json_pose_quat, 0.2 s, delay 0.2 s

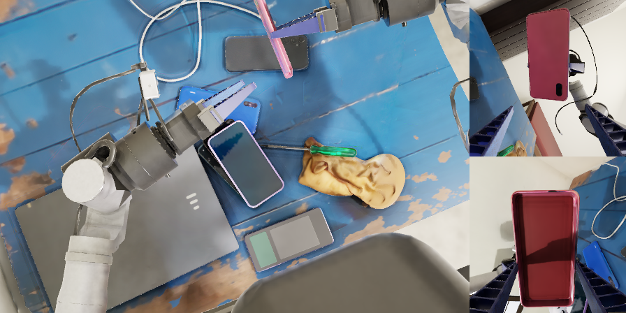R 456 -165 245, 22 95 -21, 39 -28 -88, 81. L 400 -85 222, 28 -96 9, -37 -2 93, 102. Camera 180 19 997, 15 -6 -99, -38 -93 0
{"right": {"position": [0.456, -0.165, 0.245], "rotation": [0.594, -0.772, -0.089, -0.210], "gripper": 0.081}, "left": {"position": [0.400, -0.085, 0.222], "rotation": [0.701, 0.673, -0.028, 0.234], "gripper": 0.102}}

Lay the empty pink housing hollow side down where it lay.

{"right": {"position": [0.459, -0.162, 0.247], "rotation": [0.628, -0.747, -0.029, -0.215], "gripper": 0.040}, "left": {"position": [0.404, -0.097, 0.223], "rotation": [0.732, 0.641, 0.039, 0.225]}}
